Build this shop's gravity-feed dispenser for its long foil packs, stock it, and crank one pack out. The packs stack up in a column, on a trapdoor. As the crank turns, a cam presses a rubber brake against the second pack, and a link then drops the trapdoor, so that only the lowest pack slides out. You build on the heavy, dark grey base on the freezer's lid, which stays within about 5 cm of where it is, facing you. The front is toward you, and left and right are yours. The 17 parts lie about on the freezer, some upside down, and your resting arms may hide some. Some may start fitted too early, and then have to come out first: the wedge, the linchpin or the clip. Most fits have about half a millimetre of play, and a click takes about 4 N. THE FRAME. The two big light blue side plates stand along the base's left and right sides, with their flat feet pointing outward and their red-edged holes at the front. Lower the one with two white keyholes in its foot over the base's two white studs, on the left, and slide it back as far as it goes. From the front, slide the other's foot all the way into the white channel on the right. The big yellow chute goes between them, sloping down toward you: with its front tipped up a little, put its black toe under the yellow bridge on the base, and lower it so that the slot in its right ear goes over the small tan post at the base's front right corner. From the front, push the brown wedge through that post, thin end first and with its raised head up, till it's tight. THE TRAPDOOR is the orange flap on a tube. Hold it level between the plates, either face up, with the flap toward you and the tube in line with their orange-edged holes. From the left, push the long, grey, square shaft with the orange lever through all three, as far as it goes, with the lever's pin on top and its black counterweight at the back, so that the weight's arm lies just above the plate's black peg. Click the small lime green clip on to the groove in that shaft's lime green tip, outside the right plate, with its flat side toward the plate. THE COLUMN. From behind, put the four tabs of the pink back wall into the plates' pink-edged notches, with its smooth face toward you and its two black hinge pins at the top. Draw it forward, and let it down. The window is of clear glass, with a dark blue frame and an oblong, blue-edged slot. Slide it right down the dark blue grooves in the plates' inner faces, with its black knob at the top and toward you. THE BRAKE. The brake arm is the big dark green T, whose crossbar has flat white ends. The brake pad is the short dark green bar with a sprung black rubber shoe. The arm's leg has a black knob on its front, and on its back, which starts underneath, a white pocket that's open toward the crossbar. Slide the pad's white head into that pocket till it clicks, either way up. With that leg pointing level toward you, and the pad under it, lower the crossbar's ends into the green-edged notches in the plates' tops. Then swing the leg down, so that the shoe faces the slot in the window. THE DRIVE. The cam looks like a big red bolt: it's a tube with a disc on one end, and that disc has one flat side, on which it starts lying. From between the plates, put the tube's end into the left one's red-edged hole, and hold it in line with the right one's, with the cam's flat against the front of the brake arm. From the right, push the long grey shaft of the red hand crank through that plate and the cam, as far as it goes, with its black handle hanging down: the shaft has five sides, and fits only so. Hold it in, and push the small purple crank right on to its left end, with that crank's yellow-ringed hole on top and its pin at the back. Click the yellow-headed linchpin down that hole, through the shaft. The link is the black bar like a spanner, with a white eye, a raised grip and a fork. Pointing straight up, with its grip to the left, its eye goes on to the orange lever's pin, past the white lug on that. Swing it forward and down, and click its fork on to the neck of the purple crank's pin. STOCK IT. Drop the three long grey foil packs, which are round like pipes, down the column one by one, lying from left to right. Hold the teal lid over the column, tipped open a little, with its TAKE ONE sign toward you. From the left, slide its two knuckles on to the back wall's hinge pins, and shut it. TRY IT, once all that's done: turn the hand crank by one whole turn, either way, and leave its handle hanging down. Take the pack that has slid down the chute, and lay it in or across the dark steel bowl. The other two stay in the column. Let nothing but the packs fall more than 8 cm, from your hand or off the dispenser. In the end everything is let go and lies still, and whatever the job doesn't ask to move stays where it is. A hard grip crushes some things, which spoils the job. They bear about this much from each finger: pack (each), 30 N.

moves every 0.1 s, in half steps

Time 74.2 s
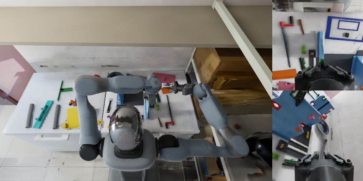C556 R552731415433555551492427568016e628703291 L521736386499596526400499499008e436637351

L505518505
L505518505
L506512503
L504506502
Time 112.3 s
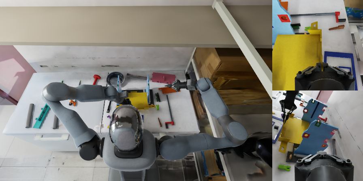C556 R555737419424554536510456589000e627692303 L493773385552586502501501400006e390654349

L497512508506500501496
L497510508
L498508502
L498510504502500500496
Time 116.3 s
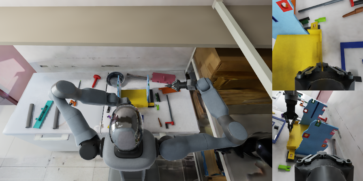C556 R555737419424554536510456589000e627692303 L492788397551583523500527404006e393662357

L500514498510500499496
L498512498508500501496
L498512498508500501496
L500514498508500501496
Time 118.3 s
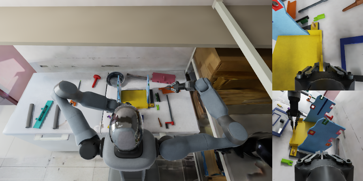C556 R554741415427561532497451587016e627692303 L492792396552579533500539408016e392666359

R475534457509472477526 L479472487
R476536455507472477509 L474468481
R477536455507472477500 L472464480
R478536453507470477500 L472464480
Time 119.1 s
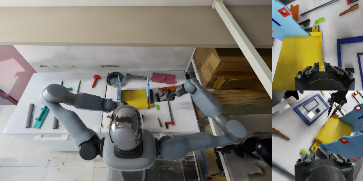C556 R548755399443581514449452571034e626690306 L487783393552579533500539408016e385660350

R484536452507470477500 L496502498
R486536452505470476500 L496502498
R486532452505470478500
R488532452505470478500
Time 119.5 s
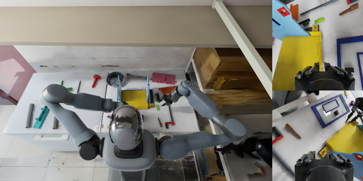C556 R545763389457590506425461554034e626689308 L486783392552579533500539408016e384660350

R492534451505468478500
R492534451505468478500
R494534449503470478500
R496532449503468478500
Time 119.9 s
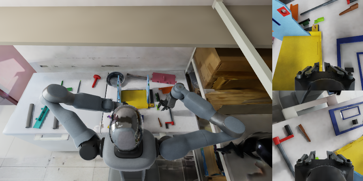C556 R545770380472596502410473534034e625688311 L486783392552579533500539408016e384660349

R498530449505468478500
R501530448505468478500
R503528448503466480500
R505526448503468480500
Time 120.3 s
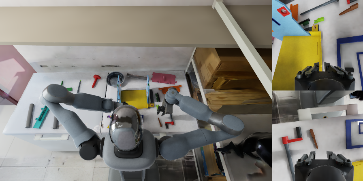C556 R546776371487599501402487511034e624687313 L486783392552579533500539408016e384660349

R502516468502482488500
R500514470499482492500
R508514471502478488500
R506514467502480488500
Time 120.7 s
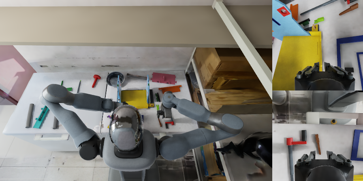C556 R547778365495600501400495497034e624686314 L486783392552579533500539408016e384660349

R503510478501488494500
R502508482499490494500
R504506482499490494500
R504506482501488494500
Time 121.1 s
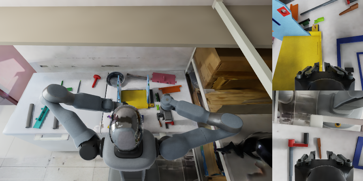C556 R547780362499600501401499489034e623685315 L486783392552579533500539408016e384660349

R506506485501490494500
R504506484499492496500e496480503
R504506486499492496500e494476503
R505504489501490494500
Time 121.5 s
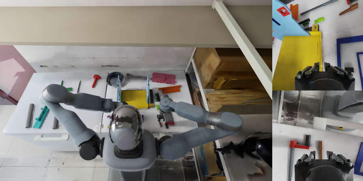C556 R549781360503600501401503483034e623683316 L486783392552579533500539408016e384660349

R501504490500494498500
R499502494
hold
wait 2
R501528492498498500500
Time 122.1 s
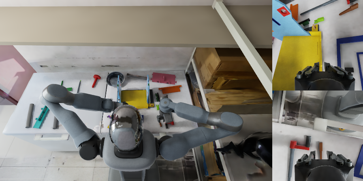C556 R549782359503600502402504481034e623683316 L486783392552579533500539408016e384660349

R502556484498496502500
R501544480
R500534488
R500538500e493498523
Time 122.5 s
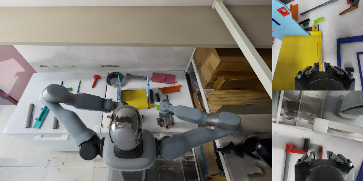C556 R549791357502600501402503480034e623686317 L486783392552579533500539408016e384660349

R501532496e491496521
R502518498
R502508500
R500504500
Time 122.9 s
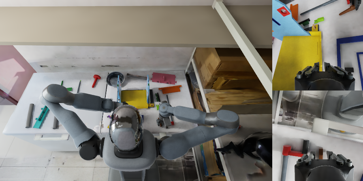C556 R549794356503600501402503480034e622685319 L486783392552579533500539408016e384660349

R500502502498500498466
R500502502498500498466
R502500502500500500478
R502500502500500500489e503504494
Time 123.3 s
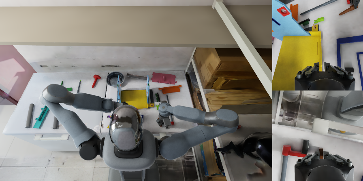C556 R549795357503600500402503480012e622685320 L486783392552579533500539408016e384660349

R500500500500500500489
R500500500500500500489
R500496500
R500492500
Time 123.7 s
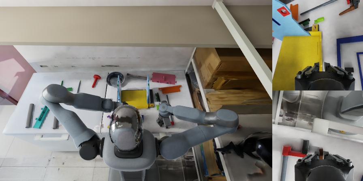C556 R549794356503600500402503480012e622685320 L486783392552579533500539408016e384660349

R500480502
R500470502
R499466504
R500468502
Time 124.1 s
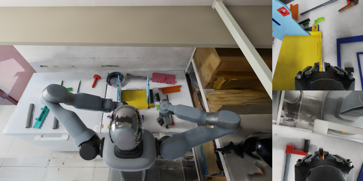C556 R549789356503600499402503480012e622684318 L486783392552579533500539408016e384660349

R500480502
R500492502e498488498
Re498490502
hold
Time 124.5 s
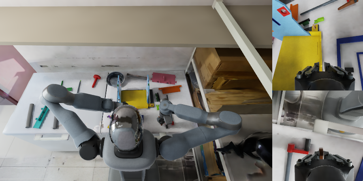C556 R549787357503600500402503480012e622682317 L486783392552579533500539408016e384660349

hold
hold
R485494520502504500490
R473488541502510500490
R469488557500512502490
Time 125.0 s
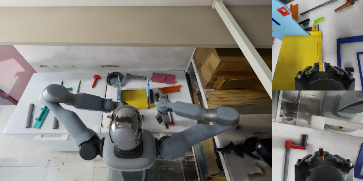C556 R545785361503600500401502484012e619679323 L486783392552579533500539408016e384660349

R466492562500512502490
R465494566502512502490
R479496542502508500490
R479502540500508500490
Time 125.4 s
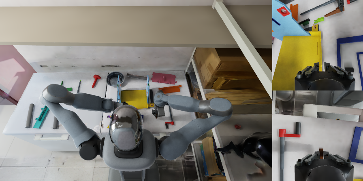C556 R539784372502600500400502491012e612674334 L486783392552579533500539408016e384660349

R472506545498508502490
R474504549500508502490e475504539
R481504538500508502490e482508528
R484504528500506502490
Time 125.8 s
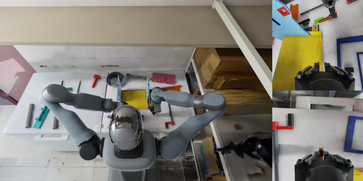C556 R534785380500600499400500496012e607674341 L486783392552579533500539408016e384660349

R492502519
R497508512
R499514508
R499514508
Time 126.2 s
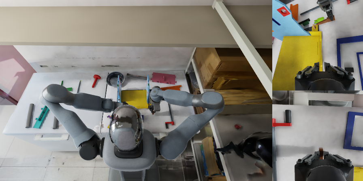C556 R533787382500600500400500497012e606674344 L486783392552579533500539408016e384660349

R499514508
R501514508
R501514506
R501514506
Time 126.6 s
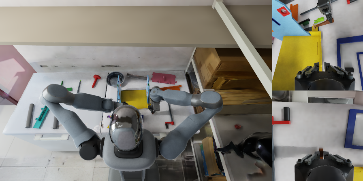C556 R533790383500600500400500497012e605676345 L486783392552579533500539408016e384660349

R501508504
hold
hold
hold
R499502506
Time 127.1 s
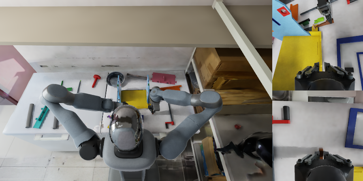C556 R533790384500600500400500497012e605676345 L486783392552579533500539408016e384660349

R498502512
R500500514
R500500514500502500490
R499500510
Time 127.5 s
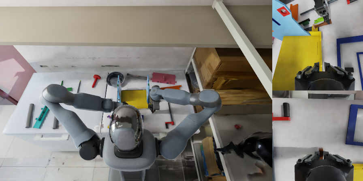C556 R534791386500600500400500497012e604676346 L486783392552579533500539408016e384660349

R499500510
R498500514
R499500510
R499500510498502500490
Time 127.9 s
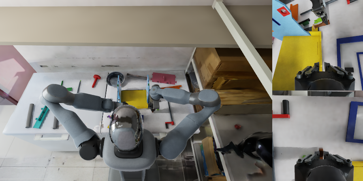C556 R533791388500600499400500498012e603676347 L486783392552579533500539408016e384660349

R498500512
R499500510
hold
hold
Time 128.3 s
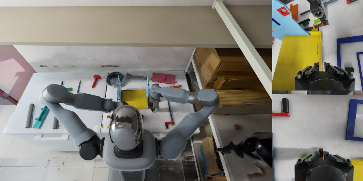C556 R533791390500600499400500499012e602676348 L486783392552579533500539408016e384660349

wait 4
R499500504
R499500506
R501500510
R501500510
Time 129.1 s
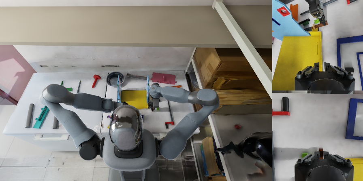C556 R533791391500600499400500498012e602676349 L486783392552579533500539408016e384660349

R499500510
R499500510
R499500508
R499500508
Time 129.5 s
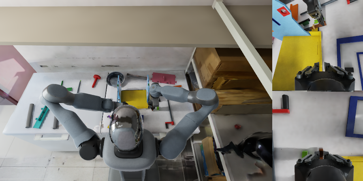C556 R533791392500600499400500498012e601676350 L486783392552579533500539408016e384660349

R499500510
R500500512
R500498514
R500498516
